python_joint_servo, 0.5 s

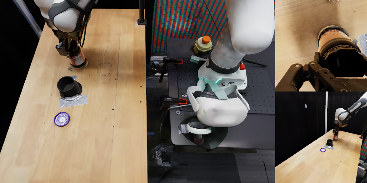R joints -13 33 10 -102 -7 136 10, 662 -48 102, 1 0 -100, 19 98 0, 71. Camera 320 480 745, 3 -46 -89, -100 -7 0
arm.servo_j([-0.223, 0.580, 0.166, -1.774, -0.124, 2.365, 0.178])
arm.gripper.move(0.071)

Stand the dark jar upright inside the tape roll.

arm.servo_j([-0.220, 0.612, 0.162, -1.754, -0.131, 2.373, 0.176])
arm.gripper.move(0.031)
